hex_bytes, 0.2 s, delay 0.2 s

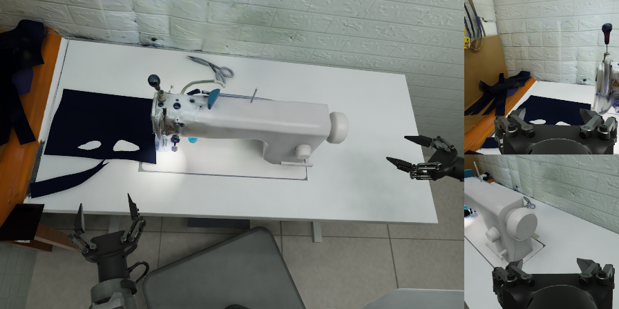R 517 668 307, -58 59 56, 72 4 70, 89. L -155 665 149, -27 29 92, 96 3 28, 89. Camera 865, 14 92 37, 99 -15 0

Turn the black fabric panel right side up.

80080080080080080000089180097A8236FE68D1A9
